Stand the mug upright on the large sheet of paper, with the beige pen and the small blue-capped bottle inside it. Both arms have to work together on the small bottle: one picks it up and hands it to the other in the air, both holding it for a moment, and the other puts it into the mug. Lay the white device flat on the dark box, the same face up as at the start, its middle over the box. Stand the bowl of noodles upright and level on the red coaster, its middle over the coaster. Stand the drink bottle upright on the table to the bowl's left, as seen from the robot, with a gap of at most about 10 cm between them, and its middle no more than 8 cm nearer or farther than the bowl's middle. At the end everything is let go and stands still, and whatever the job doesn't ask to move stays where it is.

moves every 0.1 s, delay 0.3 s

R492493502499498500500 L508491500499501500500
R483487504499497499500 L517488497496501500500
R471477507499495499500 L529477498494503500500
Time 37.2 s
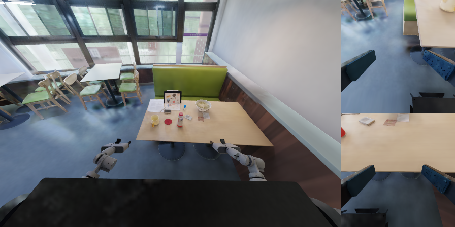C543 R606691365499567574600503498094e607638237 L397694365498569572600502501094e393638239 E500543

R462470509498493499500 L538468498493504500500
R458466511497492499500 L544464497492504500500
R456464512497492499500 L547464496491504500500
R455463512497492499500 L551469492491505500500
R454463512497491499500 L555473488491505500500
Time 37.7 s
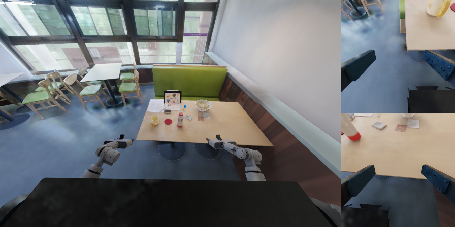C543 R590679369493570571600501509094e602637246 L412679364501576565600503495094e399638248 E500543

R454462513497491499500 L556484480491504500500e520493524
R455462513497492499500 L557492475492505501500e515493518
R458465511498492499500 L553498467491506502500
R461468510498492499500 L551499461491505500500
R471476507498495499500 L547498455492504500500e516497501
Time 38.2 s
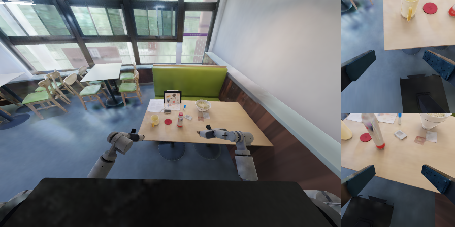C543 R566660376483575564597501524094e593632264 L440666358506584553599503485094e413634262 E500543

R480483505499497500500e496489518 L543498450491504501500e511497502
R490492502e503495509 L535496451492505502500
R498497501 L532494453492504500500
L522497463494503500500
L515498474496502500500e504499500
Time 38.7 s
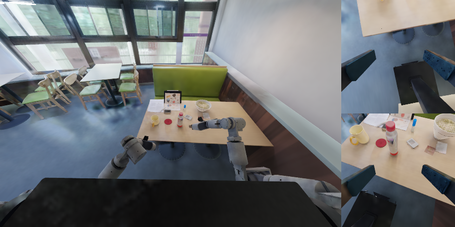C543 R552649379478576561594501533094e587626276 L465662333508592539597502475094e423632263 E500543

L507501486e498499504
L501503495
L500503497
L501503497
L501502497
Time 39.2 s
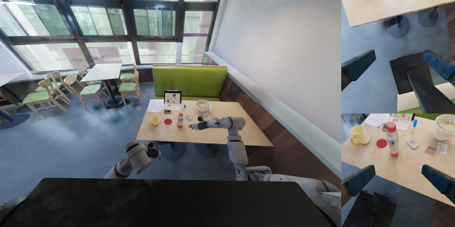C543 R552649379478576561594501533094e587626277 L471662324510594534596500472094e427632263 E500543

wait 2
B505500500
B510501500
B515501500
B518501500
B519501500
B519502500
B519502500
B519502500
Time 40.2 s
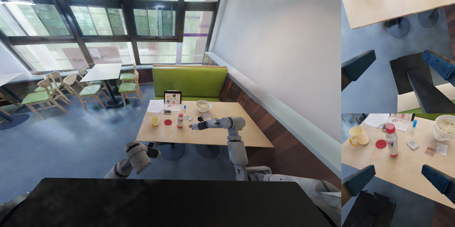C543 R554648381479577561595501532094e589624278 L472660325510594534596500472094e428630264 E500543

B519502500
B519502500
B519502500
B519502500
B519502500
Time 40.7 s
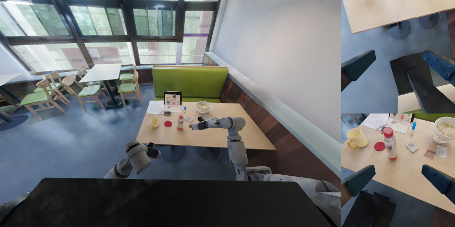C543 R553654381479577561595501532094e586630278 L471666326510594534596500471094e426636265 E500543

B519502500
B519502500
B519502500
B519502500
B519502500
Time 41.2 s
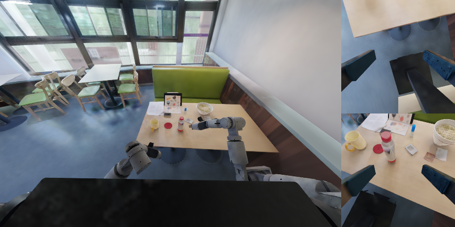C542 R554651384478577560594501534094e590627282 L473663328509594534596500473094e430633266 E500543

B519502500
B519502500
B519502500
B519502500
B519503500
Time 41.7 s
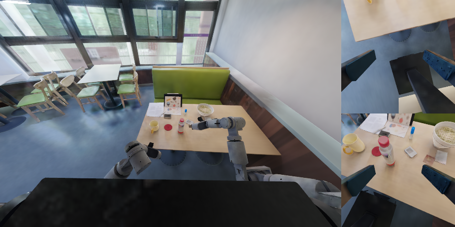C543 R553657378479577561595501532094e587633275 L471669323510594534596500472094e427639262 E500543

B519503500
B519503500
B519502500
B519502500
B519502500
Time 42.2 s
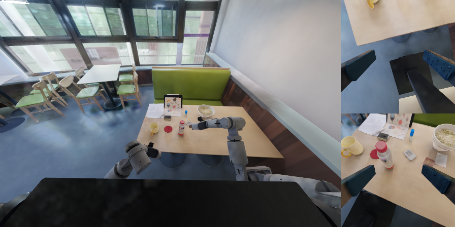C543 R556652384478577561594501533094e591628281 L474664328510594534596500473094e431634266 E500543

B519502500
B519502500
B519502500
B519502500
B519502500
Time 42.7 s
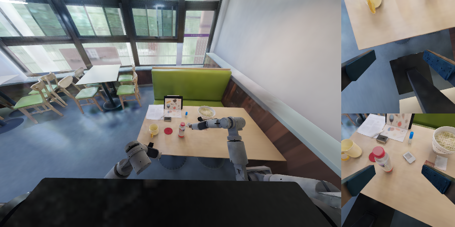C543 R557653377479577561595501532094e591630274 L475666322510594534596500471094e430636261 E500543

B519502500
B520502500
B520502500
B519502500
B519502500
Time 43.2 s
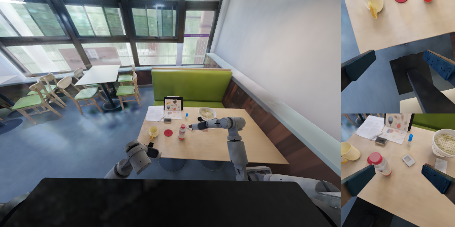C543 R554652382479577561595501532094e588628280 L472664327510594534596500472094e428634266 E500543

B519502500
B519502500
B519502500
B519503500
B519503500
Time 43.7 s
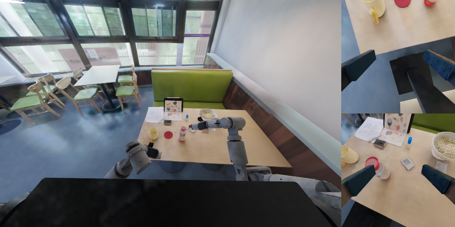C542 R549650382479577561595501532094e583627279 L467663327510594534596500472094e423633265 E500543

B519503500
B519502500
B519502500
B519502500
B519502500
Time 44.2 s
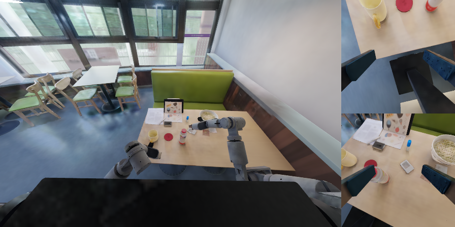C543 R552652381478577560594501534094e588628279 L471664325509594534596500473094e428634263 E500543

B519502500
B519502500
B519502500
B519502500
B519502500
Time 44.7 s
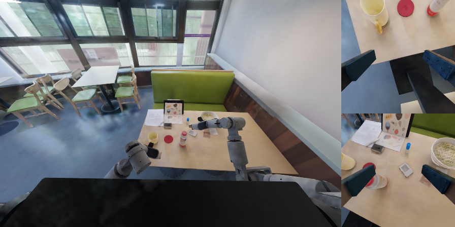C543 R555658379478577561594501533094e590634277 L474670323510594534596500472094e430640262 E500543

B519502500
B519502500
B519502500
B519502500
B519502500
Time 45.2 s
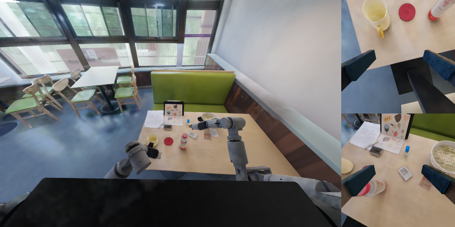C543 R553654382479577561595501532094e587630279 L471666327510594534596500471094e427636266 E500543

B519502500
B519502500
B519502500
B519503500
B519503500
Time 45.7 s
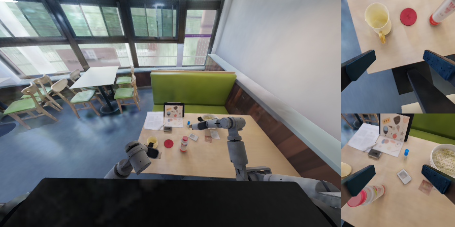C543 R552653381478577560594501534094e587629279 L471665325509594534596500473094e427635263 E500543

B519503500
B519502500
B519502500
B519502500
B519502500
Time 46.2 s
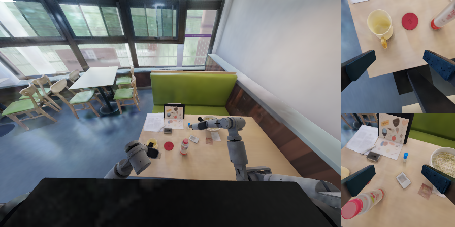C543 R554654385478577560594501534094e590631283 L473667328509594534596500473094e430637266 E500543

B519502500
B519502500
B519502500
B519502500
B519502500
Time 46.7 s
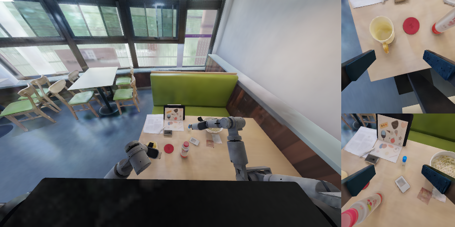C543 R550655380479577561595501532094e584631277 L468667326510594534596500471094e424637265 E500543

B519502500
B519502500
B519502500
B519502500
B519502500
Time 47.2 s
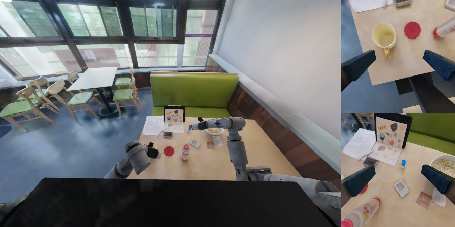C543 R553653381478577561594501533094e589630279 L472666326510594534596500473094e428636264 E500543

B519502500
B519502500
B519502500
B519502500
B519503500
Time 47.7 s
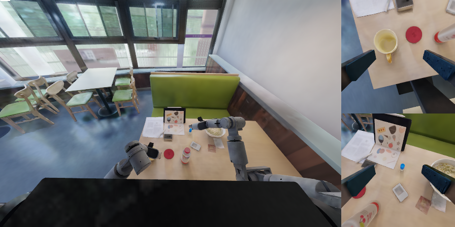C543 R552651380478577560594501533094e588627278 L471663324510594534596500473094e428633263 E500543

B520503500
B515502500
B510502500
hold
hold
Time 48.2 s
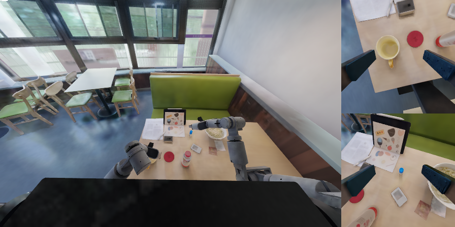C543 R553654380478577561594501533094e588630277 L471666324510594534596500472094e428636262 E500543

hold
hold
R501511500500500499460 L500510500500500500460
R502523501500500499460 L500519500500500500460
R504540501500499500469 L500529500500500501460
R506552502500499500482 L501535501500500501470
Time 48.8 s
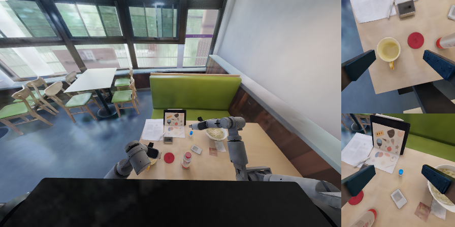C543 R550656379478577560594500534084e587632275 L470668322510593535597500474084e426637258 E500543

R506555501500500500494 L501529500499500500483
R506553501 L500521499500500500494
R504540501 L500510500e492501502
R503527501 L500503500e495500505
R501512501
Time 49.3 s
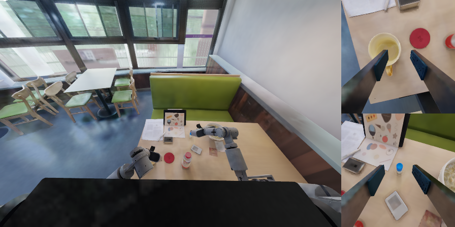C543 R552681380477576561594500535055e590636269 L470682322509593534597500474042e421640254 E500543

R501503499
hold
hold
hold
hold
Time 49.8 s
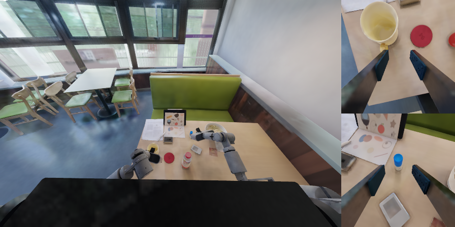C543 R553688380477577560594500535054e591637266 L470684321508594534597500475041e419640254 E500543

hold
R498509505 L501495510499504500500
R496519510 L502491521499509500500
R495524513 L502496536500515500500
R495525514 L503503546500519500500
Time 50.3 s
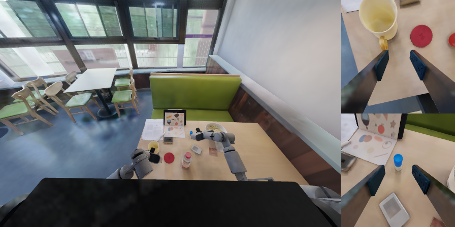C543 R553691381478577560594500535054e590636268 L470683324510594533595500470041e418639259 E500543

R495520512 L503515536500512499500
R496515509 L505526522500504499500e487494517
R497513508 L504528512e490496510
R497513508 L503524509
R497513508 L503519506
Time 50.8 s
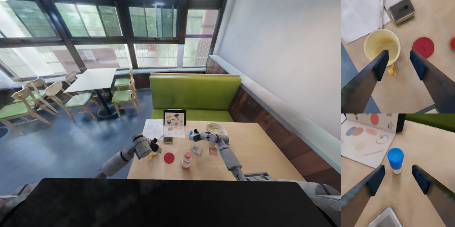C543 R552702387478577560594500535054e589634273 L472689340517594530587500452041e414635270 E500543

R498512507 L503515505
R499506504500501500461 L502508503500500500460
R499500502500501500461 L501501501500500500460
R499499500500500500471 L500500500500500500470
R500500500500500500485 L500500500500500500484
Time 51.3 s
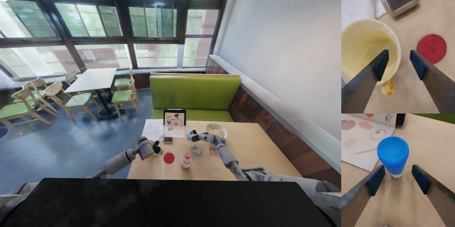C543 R550708390478577560594500535037e587631277 L473698343517594530587500451023e412635272 E500543

R500500500500500500490 L500500500500500500495
R500500500500500500490 L500500500500500500495
R500500500500500500490 L500500500500500500495
R500493500 L500490500
R500486500 L500480500
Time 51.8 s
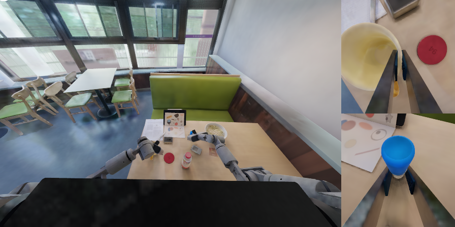C543 R550708390478577560594500535025e587631277 L473698343517594530587500451006e412634273 E500543

R500481500 L500478500e496495510
R500478499 L500480500e496495510
R500481500 L499488501
R501486500 L500496501
R500493499
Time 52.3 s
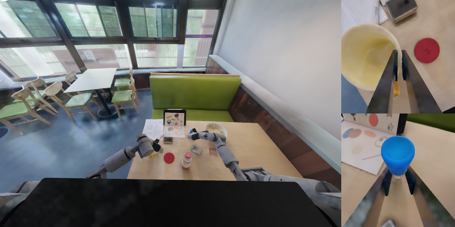C543 R549700390478576561594500535025e587631276 L473690343517594530587500451006e412633275 E500543

R500498500
hold
hold
hold
R497494492500496500490 L497498511500502500495
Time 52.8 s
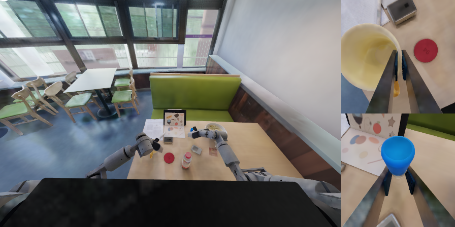C543 R549696390478576561594500535025e588632275 L473689344517594530587500451006e411631278 E500543

R495487485500492500490 L493496522500505500495
R492478475499486500490 L487493538501507500495
R489471467499482500490 L483493550501509500495
R485469461500479500490 L481496557500510500495
R480470458500477500490 L480499559500510500495e489461542
R473475459500476500490 L483504553501508499495e495462536
R468480460500475500490 L485509546501507500495
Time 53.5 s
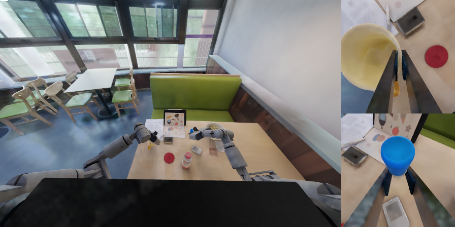C543 R544684376462577552581500559025e596634272 L466687364521594527578501438006e408622289 E500543

R459489466500476501490 L491515527500504500495
R452497473499477501490 L498517513500502499495
R447501482499477500490 L500516504
R444501489500477500490 L501511501
R448501496500479501490 L501505501500500500529
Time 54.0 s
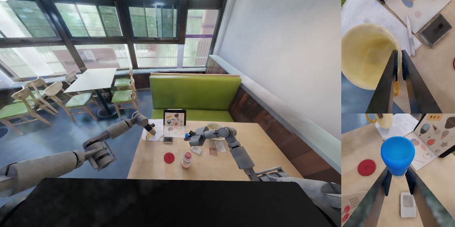C543 R525676356443577530547500588025e601632276 L459693384523594525570502429006e408608303 E500543

R452501500500481501490 L500501500500500500529
R464500501500487500490 L500500500500500500521
R475499502500492500490 L500500500500500500507e495497503
R488500501500496500490 Le494497503
R496499501
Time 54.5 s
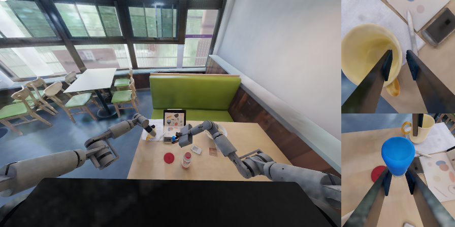C543 R500678353436577507512501599025e587623288 L459697383524594525571501429034e410606303 E500543

hold
hold
hold
L498490497
L496481495
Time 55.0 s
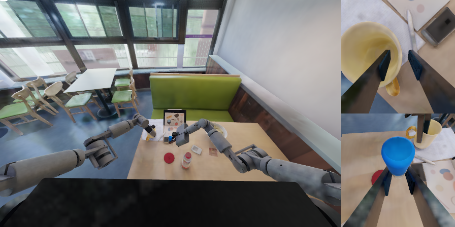C543 R497678353436577505508501600025e583619291 L459697383524594524571500429034e408606304 E500543

L496473490501502499518
L498466486501504498518
L513467478503512494509
L529468471505519489500
L534471467505520488500
